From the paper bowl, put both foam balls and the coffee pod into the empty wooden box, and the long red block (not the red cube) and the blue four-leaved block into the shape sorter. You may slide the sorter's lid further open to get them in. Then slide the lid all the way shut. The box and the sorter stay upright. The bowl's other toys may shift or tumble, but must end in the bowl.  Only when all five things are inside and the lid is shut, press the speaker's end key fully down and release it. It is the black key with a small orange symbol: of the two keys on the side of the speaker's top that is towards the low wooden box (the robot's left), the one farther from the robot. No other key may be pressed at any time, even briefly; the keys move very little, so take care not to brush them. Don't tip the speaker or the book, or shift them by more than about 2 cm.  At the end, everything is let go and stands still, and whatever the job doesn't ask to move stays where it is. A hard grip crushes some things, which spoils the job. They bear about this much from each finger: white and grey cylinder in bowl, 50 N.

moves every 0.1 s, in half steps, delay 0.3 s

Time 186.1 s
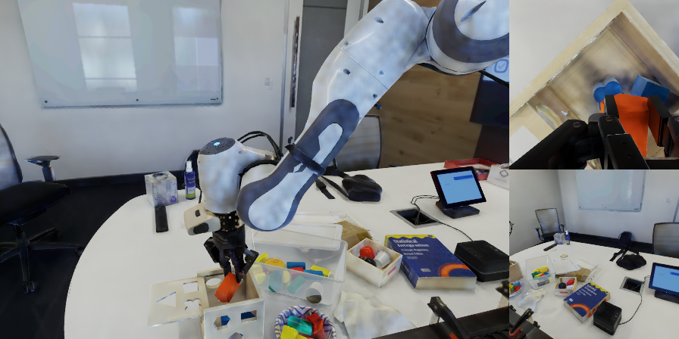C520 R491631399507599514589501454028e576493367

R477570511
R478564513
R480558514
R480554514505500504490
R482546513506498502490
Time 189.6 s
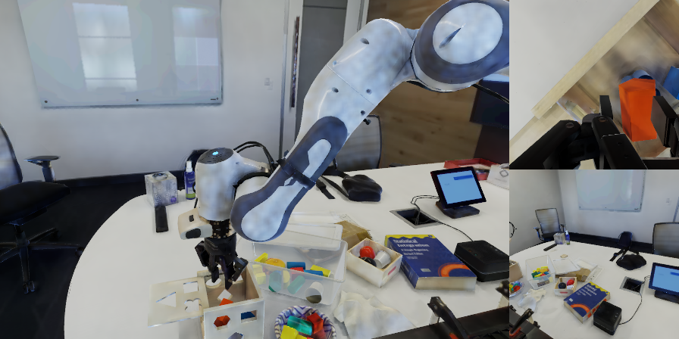C520 R481627401497599512584509446035e574497368

R345514428462568528500
R329530432463566531500
R342534444466560528500
R355530453469552525500
R387530467478538520500
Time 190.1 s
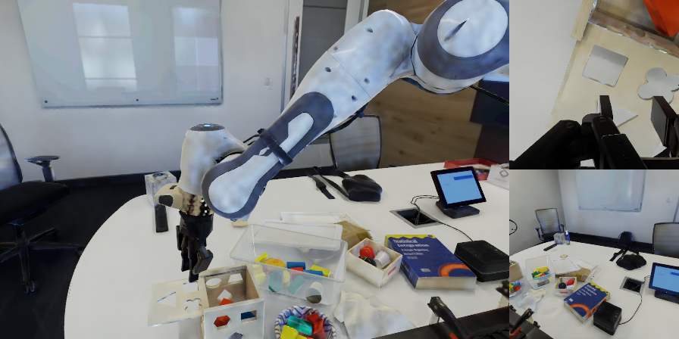C520 R457623389479598496548507413035e572503368

R410532477484526513500
R433538486488514508500
R448542491492508505500
R460534494494504504500
R469524497494502504500
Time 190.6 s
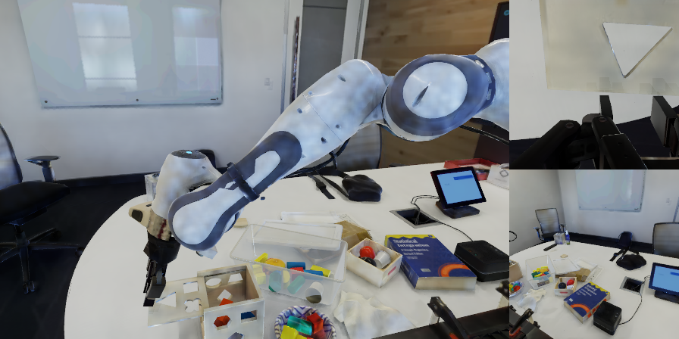C520 R441632383469595493530502405035e565519365

R475504497495502502500
R481488499
R485478501
R489476500
R492476499
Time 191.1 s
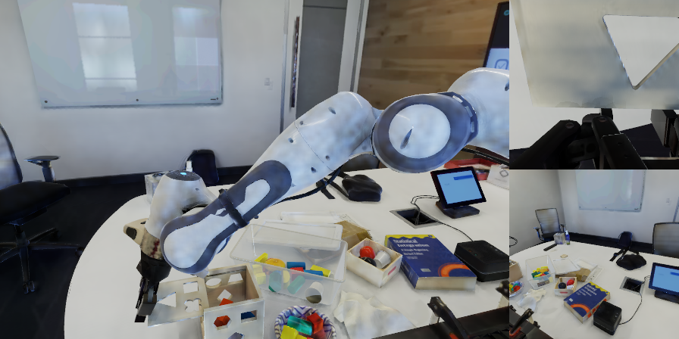C520 R437640382467594492528502404035e562530364

R494478498
R497482497
R501486496
R503492497
R505494498
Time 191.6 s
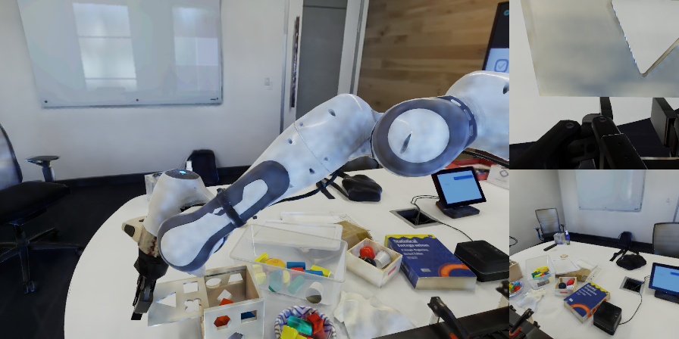C520 R436639383466594492527501404035e562530363

R505496498
R505496498
R504496500
R504498500
R505500498
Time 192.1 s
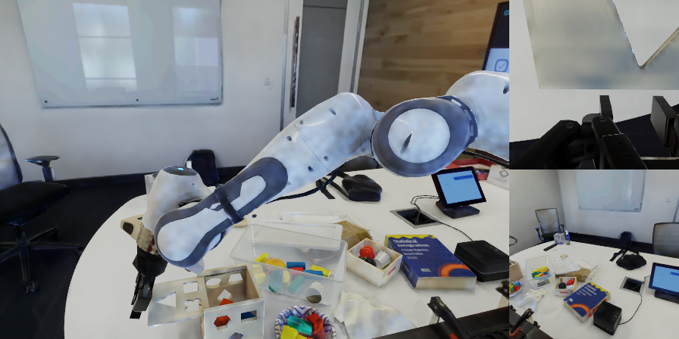C520 R436638382467594491528500404035e562530363

R505500498
R505502498
hold
hold
hold
hold
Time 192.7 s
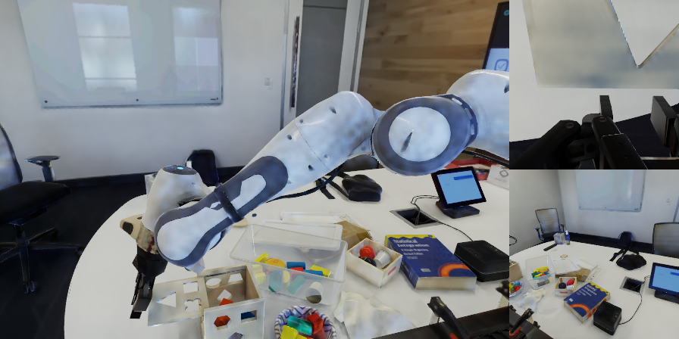C520 R436638382467594490528500404035e562530363

R500498504
R499500504
hold
hold
hold
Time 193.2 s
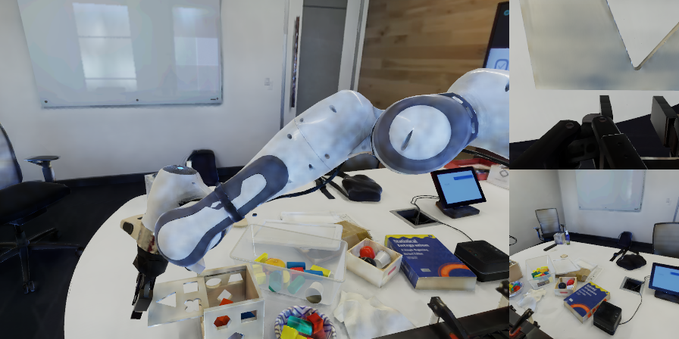C520 R436637382468594490528500404035e562529363

hold
R508500503
R519500505
R540500513
R560498518
R580496521
R594492522
R603492521
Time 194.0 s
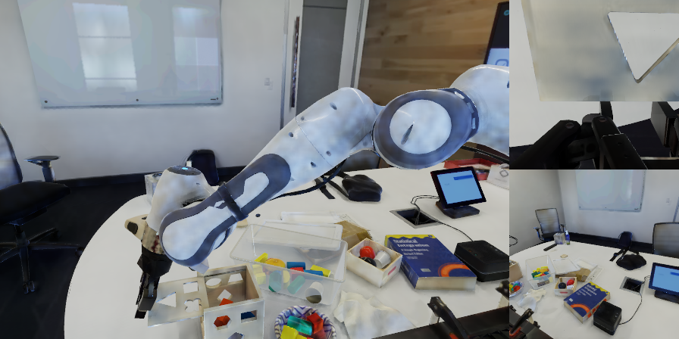C520 R440638384467594491527500404035e564526366

R608490519
R600490513
R590490510
R571490505
R556490499
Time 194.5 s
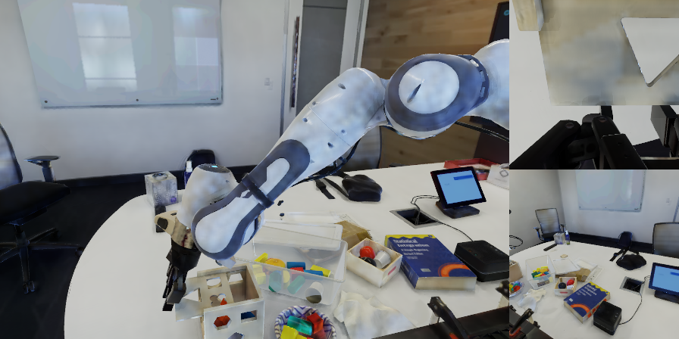C520 R455639390467594491527500404035e569515372

R542490496
R532492495
R517492494
R509494493
R503494492
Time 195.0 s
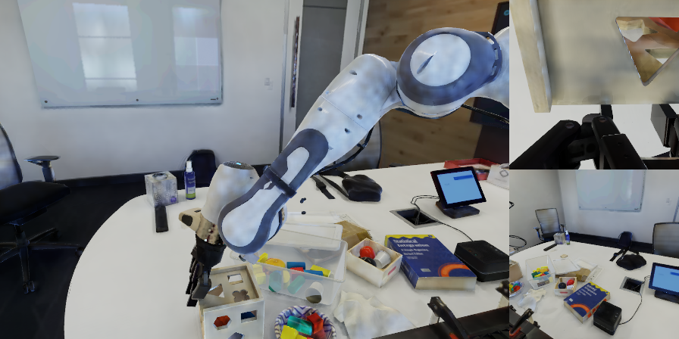C520 R466638392468594491527499404035e574508376

R500496494
R498496495
R498496495
R497496497
R496496499
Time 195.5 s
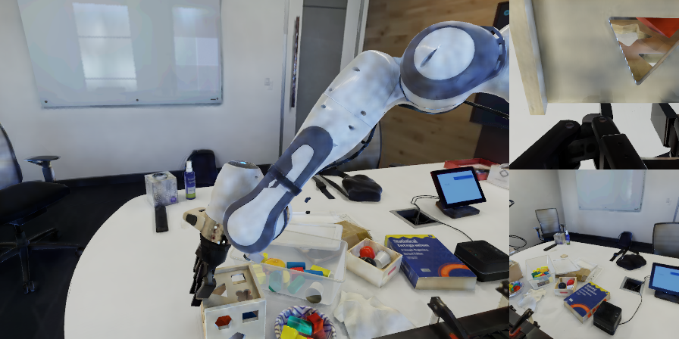C520 R468638392468594490527499404035e575506376

R496498500
R496498500
hold
hold
hold
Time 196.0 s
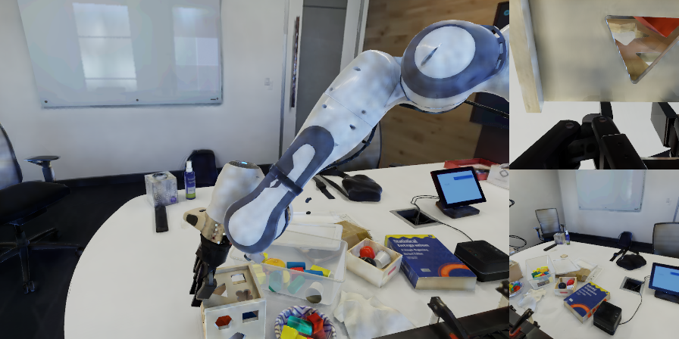C520 R468637391467594490528500404035e575506376

hold
hold
R496482500500502500465
R492462499500502500465
R505410504501512498467
R521364508500526496478
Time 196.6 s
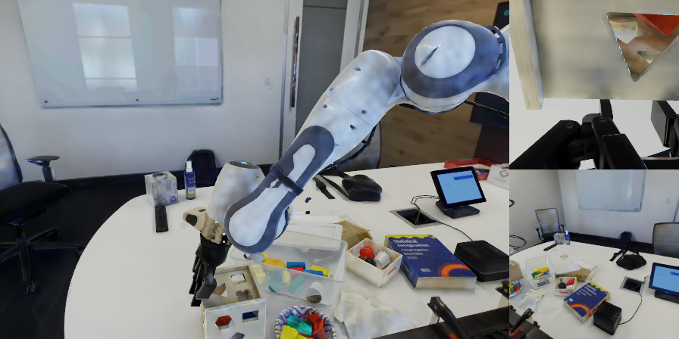C520 R467637391467594490529500404033e576504376

R583356522501538492488
R641364535500546489500
R697414549499548487500
R728456559499548487500
R740488561500548489500
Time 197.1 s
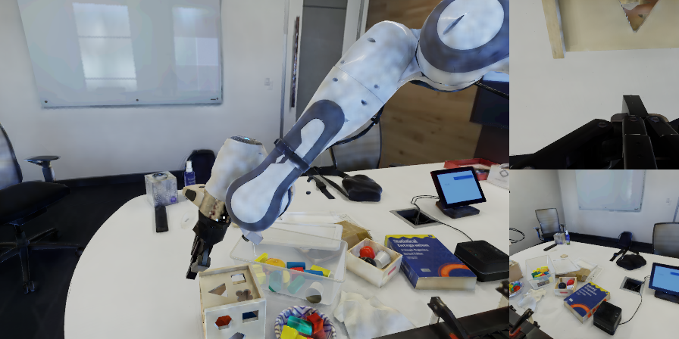C520 R470618395465593496515502401000e582492373

R737502558500548494500
R728502552500546494500
R722498552501546496500
R715494554501546496500
R711492557501546496500
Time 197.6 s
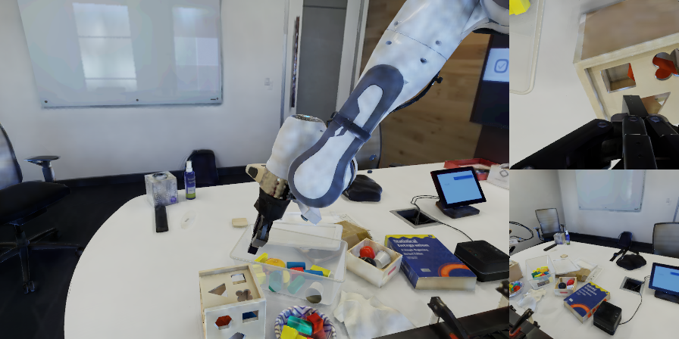C520 R510614408471595506488503401000e599474369

R711494559501544496500
R708494560501544496500
R707496562501542496500
R705496563504542495500
R700498563504540495500
